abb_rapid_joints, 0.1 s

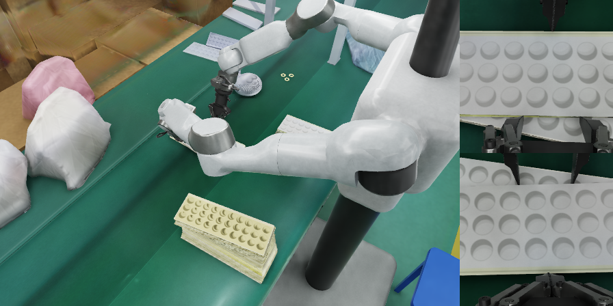R joints 20 69 -100 46 56 -2 -51, 603 -107 21, -1 38 -92, 100 2 0, 0. L joints -10 -79 74 -39 -34 16 53, 600 8 26, 1 -40 -92, -100 -3 0, 63. Camera 32 686 1031, 34 -55 -76, -85 -53 0
T_ROB_R: MoveAbsJ [20.0,68.8,-100.1,45.5,56.5,-1.8,-50.8], vmax, fine, tool0;
T_ROB_R: g_MoveTo 0.0;
T_ROB_L: MoveAbsJ [-10.4,-78.8,74.0,-38.9,-33.9,15.5,52.5], vmax, fine, tool0;
T_ROB_L: g_MoveTo 62.7;

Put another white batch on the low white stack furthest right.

T_ROB_R: MoveAbsJ [19.9,69.3,-99.5,45.4,56.9,-1.4,-51.2], vmax, fine, tool0;
T_ROB_L: MoveAbsJ [-10.4,-79.0,73.9,-39.6,-33.9,15.7,52.1], vmax, fine, tool0;
T_ROB_L: g_MoveTo 62.5;
